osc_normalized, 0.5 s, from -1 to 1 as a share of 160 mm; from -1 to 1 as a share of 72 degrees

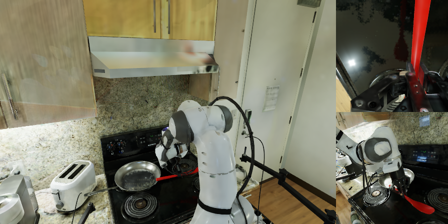R 530 -93 170, -1 -22 -97, 99 -14 2, 13. Camera -326 309 903, 89 -34 -31, -36 -93 0

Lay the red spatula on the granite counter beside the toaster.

[0.000, 0.000, 0.000, -0.002, 0.000, -0.003, 1.00]
